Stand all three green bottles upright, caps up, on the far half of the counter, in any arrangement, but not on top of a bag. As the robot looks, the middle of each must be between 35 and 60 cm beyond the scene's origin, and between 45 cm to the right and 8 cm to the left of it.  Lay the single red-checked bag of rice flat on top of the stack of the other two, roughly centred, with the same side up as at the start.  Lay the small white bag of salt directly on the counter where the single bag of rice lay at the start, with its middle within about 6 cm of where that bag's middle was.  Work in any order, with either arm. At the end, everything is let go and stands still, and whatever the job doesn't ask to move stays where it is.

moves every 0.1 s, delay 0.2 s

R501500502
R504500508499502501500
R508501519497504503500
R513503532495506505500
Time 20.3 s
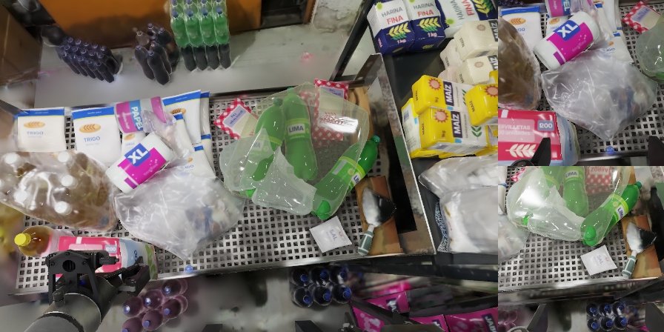C573 R555666230499587549600501501088 L433670254499589546600500502087

R516507547493509506500
R518513562491511508500
R517521576489513508500
R514532589487515508500
R507545600486517508500
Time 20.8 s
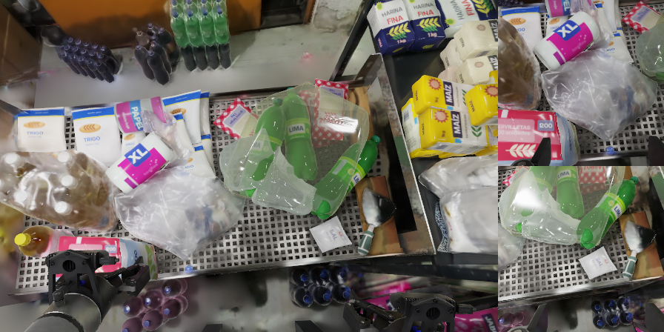C573 R559667240498590544600506493088 L433670254499589546600500502087

R498560608485519507500
R487575612485520505500
R486563586489516503500
R477574585489516502500
R468585582490516501500
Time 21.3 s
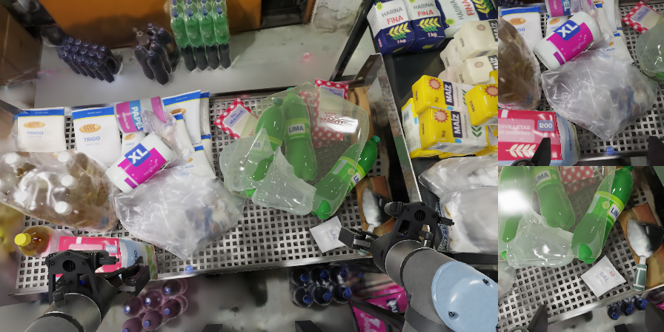C573 R561681269497595531596512474088 L433670254499589546600500502087

R458600583489517500500
R464582564492513499500
R458590560492514498500
R454596553493514497500
R449603549493514497500
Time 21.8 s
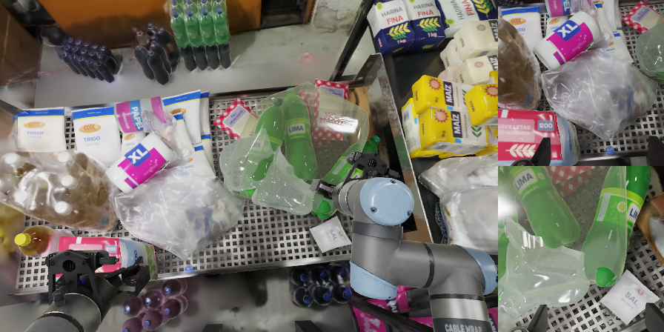C573 R552706294500598521590509458088 L433670254499589546600500502087

R447605542493514496500
R450599533494512496500
R457584524496510496500
R468563516497507497500
R479541509499505498500
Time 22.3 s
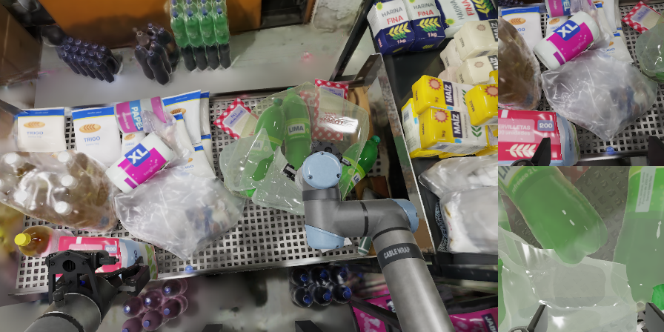C573 R538735308505599513583503445088 L433670254499589546600500502087

R488524505
R494513503
R497506502
R498503501
R499502500
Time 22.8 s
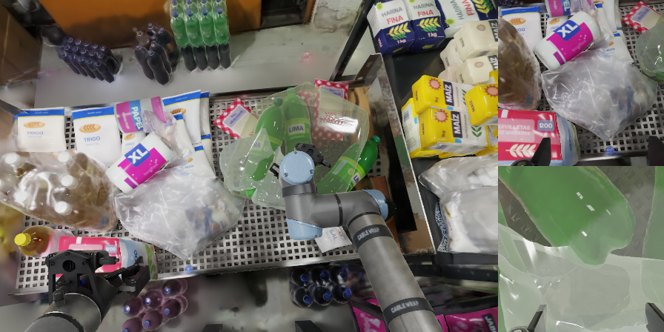C573 R532747311508599511580500441088 L433670254499589546600500502087

hold
hold
hold
hold
R501505499499499500460
R501511499499499500460
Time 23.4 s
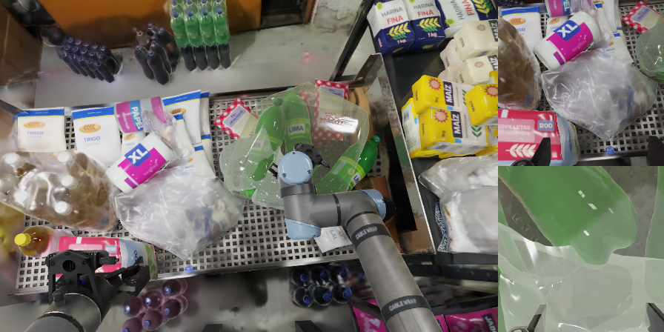C573 R531748311508599511580500440088 L433670254499589546600500502087

R502517499499500500460
R502521499
R502524499500500500460
R502525498500500500471
R502525498500500500485
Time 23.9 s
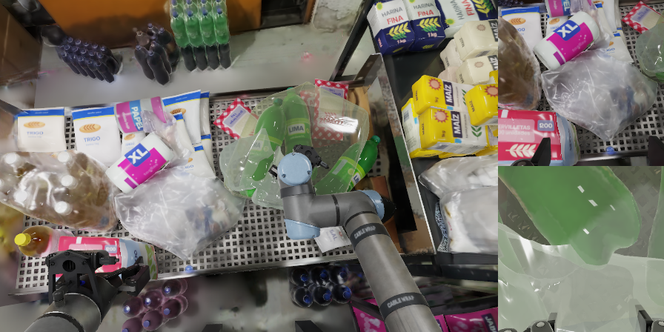C573 R532751311508599511581500441057 L433670254499589546600500502087

R502522498500500500488
R502522499500500500492
R502523499
R502524500
R501525500
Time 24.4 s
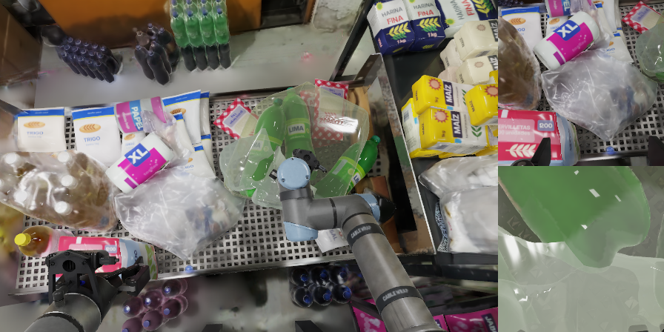C573 R532758310508599511581500441035 L433670254499589546600500502087

R501525500
R501521500
R499519497
R496518493
R493513489
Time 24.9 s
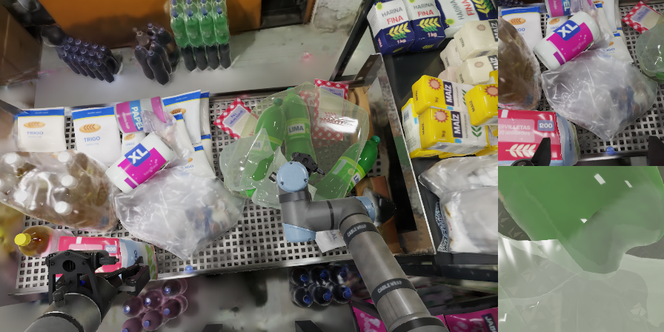C573 R532765310508599511581500441035 L433670254499589546600500502087

R490509485
R488505482
R486503480
R485500480
R485499480
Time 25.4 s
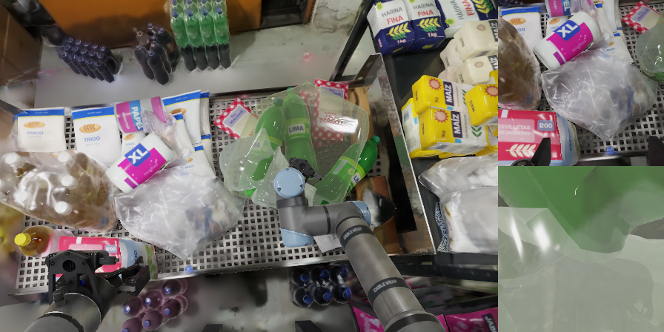C573 R530769307508599511581500441035 L433670254499589546600500502087

R485499480
R487499483
R487499483
R487499482
R487499481
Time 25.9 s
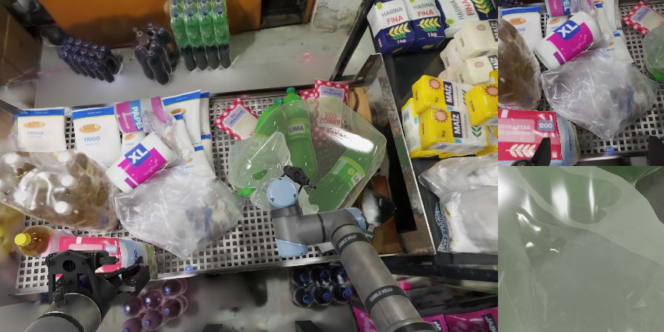C573 R526769301508599511581500441035 L433670254499589546600500502087

R486499480
R486499480
R486499480
R486499480
R488499483
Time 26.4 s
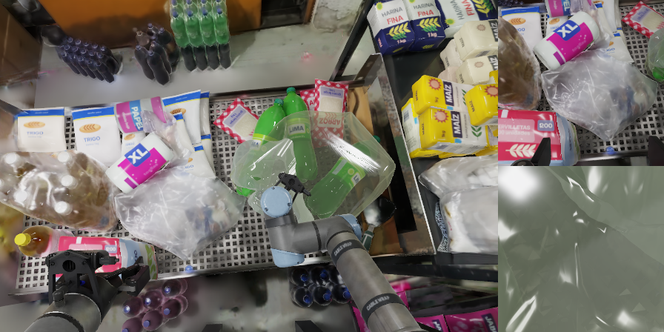C573 R522769295508599511581500441035 L433670254499589546600500502087

R488498483
R487498483
R487498482
R486499481
R486499480
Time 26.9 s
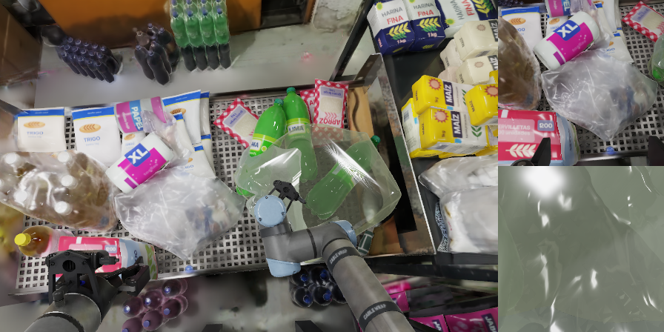C573 R518769290508599511581500441035 L433670254499589546600500502087

R486499480
R486499480
R488499482
R488499482
R487499482
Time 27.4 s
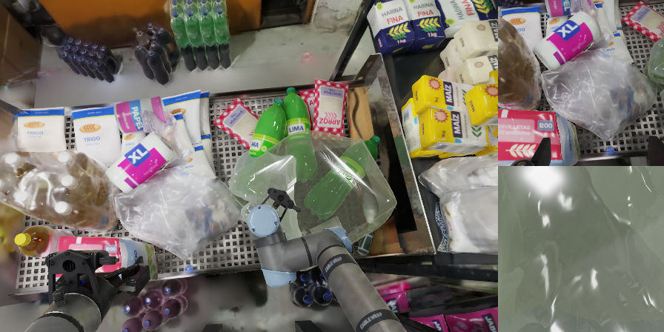C573 R514769284508599511581500441035 L433670254499589546600500502087

R487499482
R486499481
R486499480
R486499480
R486499480
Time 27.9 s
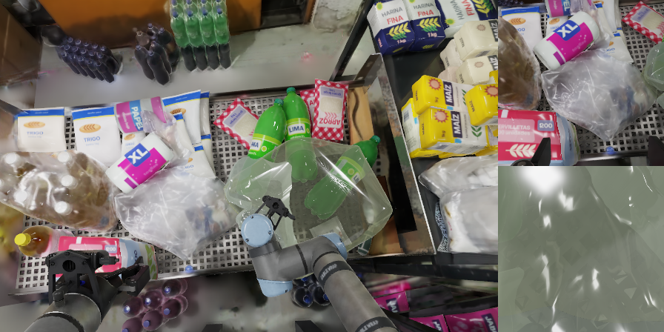C573 R510769279508599511581500441035 L433670254499589546600500502087

R488499483
R492493489
R496487495
R500482500
R502478503
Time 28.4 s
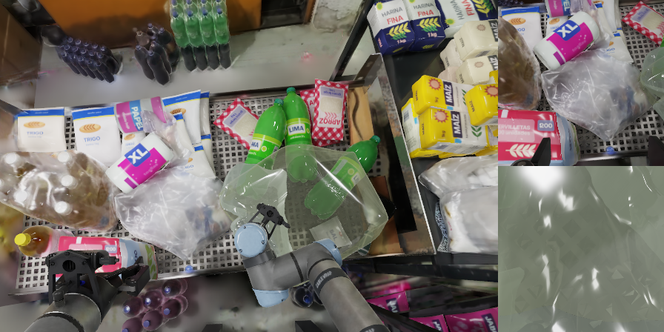C573 R506769273508599511581500441035 L433670254499589546600500502087

R503476506
R504475507
R505475507
R504477507
R503476505500500500540
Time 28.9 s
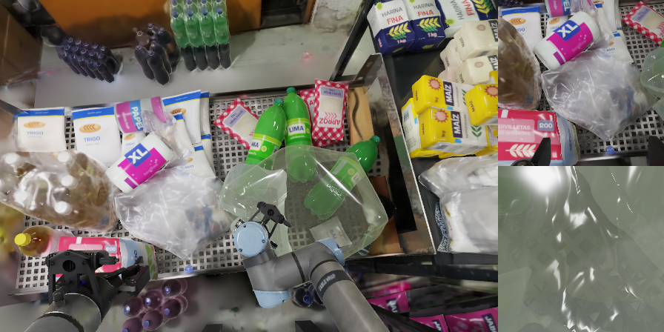C573 R506763274508599511581500441035 L433670254499589546600500502087

R502476504500500501540
R502475502500500501540
R501474501500500501540
R501474501500500500540
R500474501500501500529
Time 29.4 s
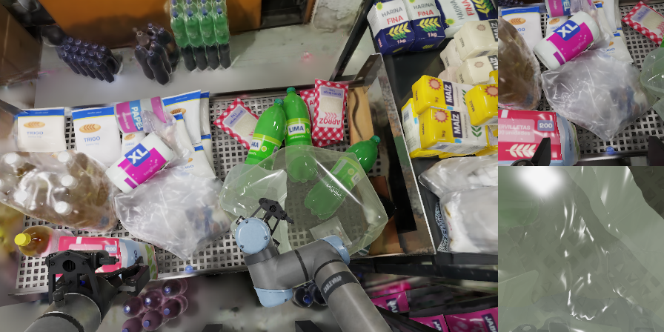C573 R507756275508599511581500441051 L433670254499589546600500502087

R500474501500501500515
R500474501501501500512
R500479501501500500508
R500485501
R500491500
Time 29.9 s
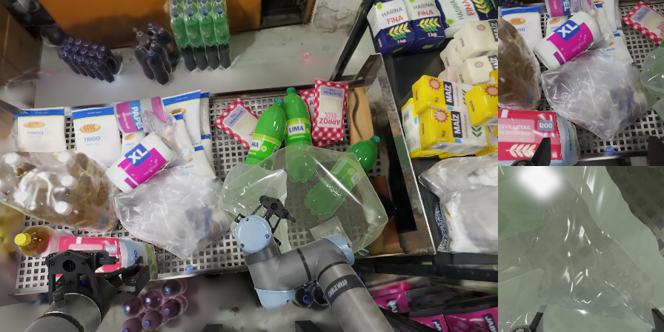C573 R507749275508599511580500441087 L433670254499589546600500502087

R500495500
R500497500
R500498500
hold
hold
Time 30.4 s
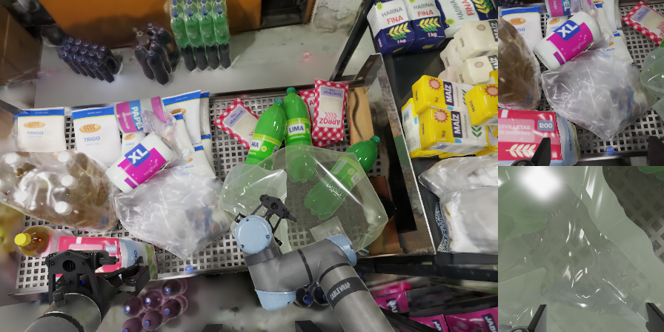C573 R507746275508599511581500441088 L433670254499589546600500502087

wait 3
R500500504
R499497513500499499500
R499494528501498497500
R499490546501497495500
R499487566502496493500
R499483583503495491500
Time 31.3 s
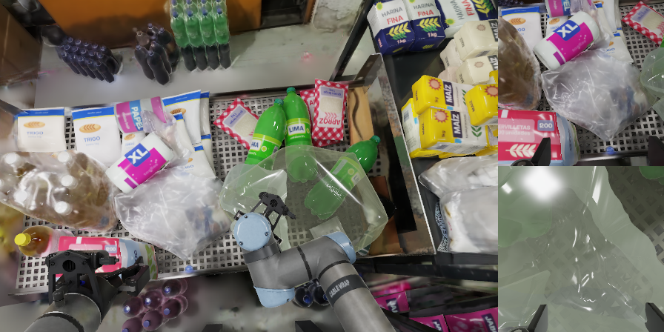C573 R507745278509599512581500442088 L433670254499589546600500502087

R499481598503493489500
R500480610504492488500
R502481619504491486500
R504482624504491485500
R507485626503491484500
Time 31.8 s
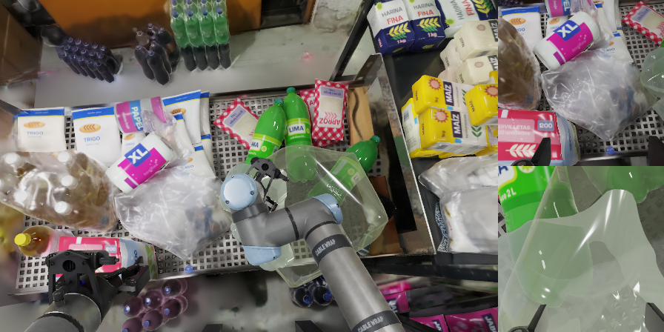C573 R507740304517597516584494447088 L433670254499589546600500502087

R509488624503491483500
R512491620502491483500
R514494613502491483500
R516497604502491483500
R518500594501492483500
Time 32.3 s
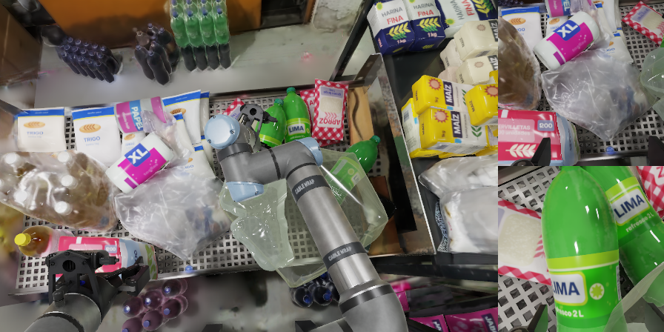C573 R509734341531592522587481455088 L433670254499589546600500502087

R519502583501492484500
R519504572500493485500
R519505560500494487500
R517506549500495489500
R515506537500497491500
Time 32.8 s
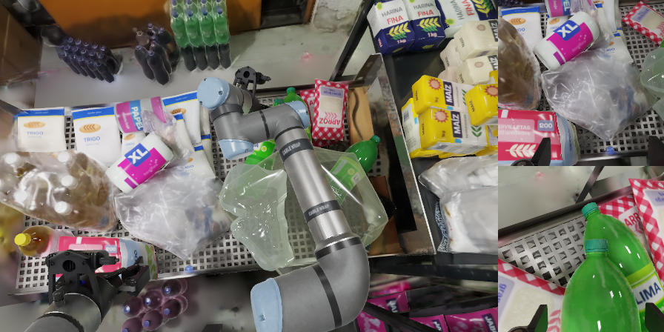C573 R513733369544586526586467462088 L433670254499589546600500502087

R512506526500498493500
R508505516499499496500
R506504509
R504503505
R503503502
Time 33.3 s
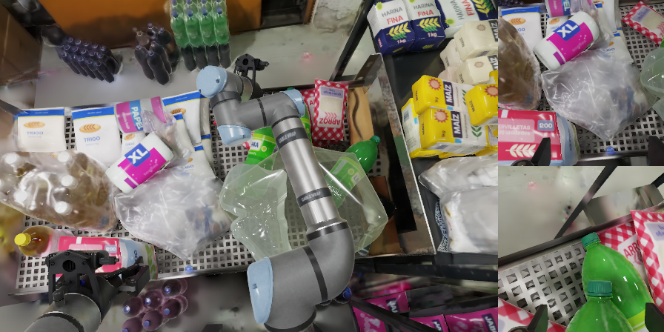C573 R517734380551581528584459465088 L433670254499589546600500502087

R502503501
R502503500
R501503500
R501502500
hold
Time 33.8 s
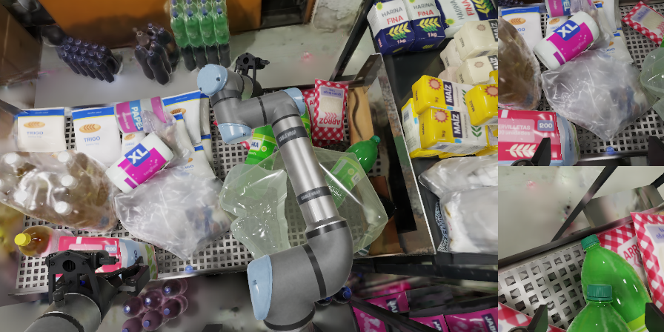C573 R518735380551581528584459465088 L433670254499589546600500502087

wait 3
R509513503
R528539507
R537552507
R533545506
R524530503
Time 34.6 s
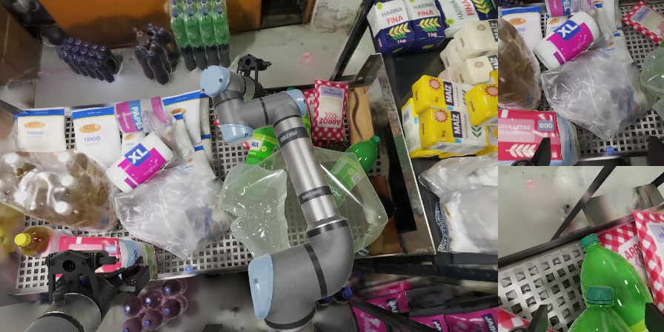C573 R520739381551581527584458465088 L433670254499589546600500502087

R513515502
R507505501
R503501500
R501498500
R500497500
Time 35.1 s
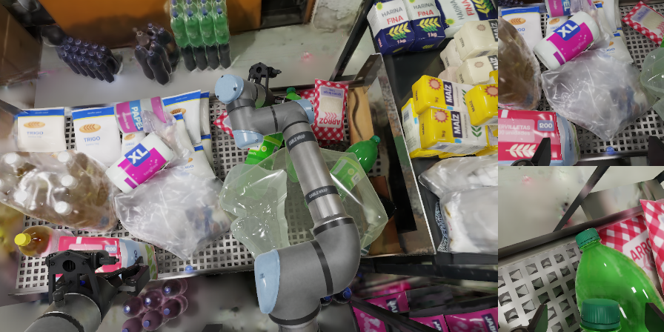C573 R527749382551581527584458465088 L433670254499589546600500502087

R499497500
R499498500
hold
hold
R499500500500500500460
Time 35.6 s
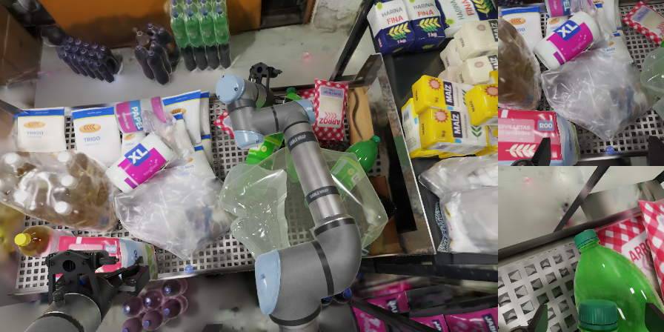C573 R528748382551581527584459465088 L433670254499589546600500502087

R500500500500500500460
R500500500500500500460
hold
R500500500500500500460
R500500500500500500460
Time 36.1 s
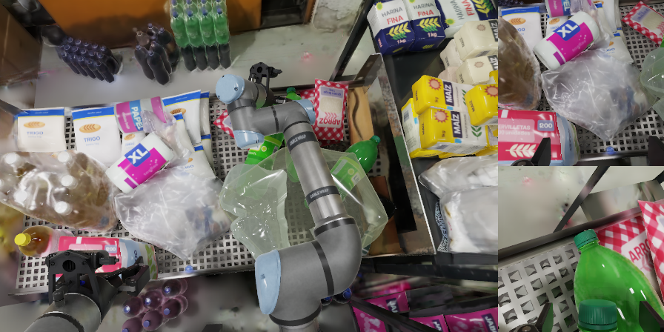C573 R528748382551581527584459465072 L433670254499589546600500502087

R500500500500500500460
R500500500500500500460
R500499500500500500460
R500499500500500500468
R499494498502500499469
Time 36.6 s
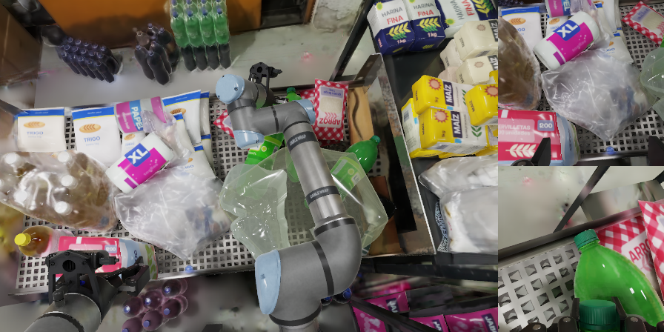C573 R528748382551581527584459465032 L433670254499589546600500502087

R499488496504500498469
R498483494507500498490
R497479493508500498490
R497477492509500498490
R497476492509500497490
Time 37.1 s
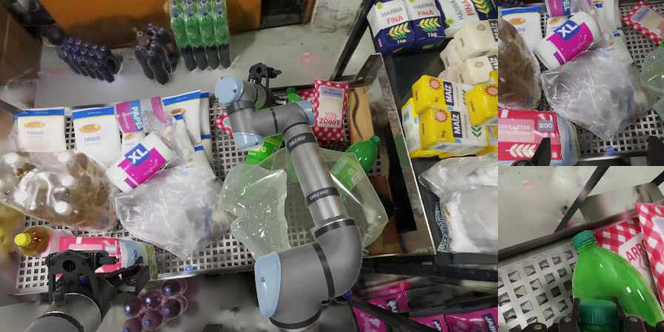C573 R528747381552580529584459464031 L433670254499589546600500502087

R497476491509500497490
R497476491509500497490
R498481493507500498490
R499486496504500499490
R499491498
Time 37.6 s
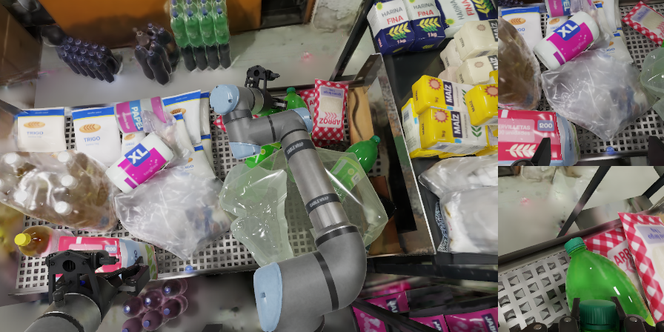C573 R527740379554576536583460461031 L433670254499589546600500502087

R500495499
R500496500
R500497500
R500497500
R500498500
hold
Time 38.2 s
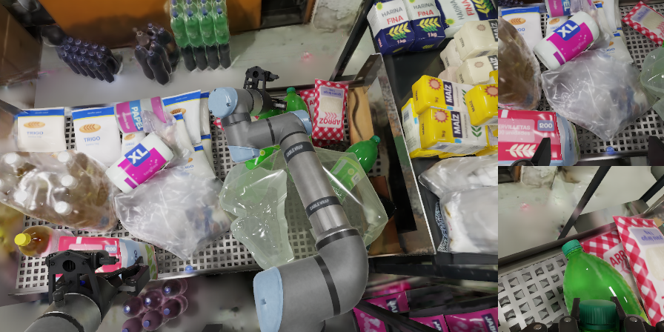C573 R526738378555575538582460460031 L433670254499589546600500502087

hold
R501495497503500499490
R501490494504501498490
R501485492506501498490
R501482490507502498490
